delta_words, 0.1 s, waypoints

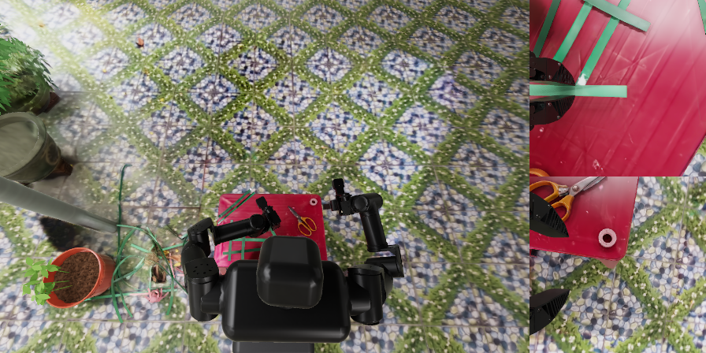R 365 1263 388, -4 96 26, 99 0 16, 67. L 33 1341 288, 0 100 0, 88 0 48, 13. Camera 1399, 0 91 41, 100 0 0

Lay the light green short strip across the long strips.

R right 0 tipaway 0 open 1 L left 24 near 10 tipaway 1 cw 9 close 13
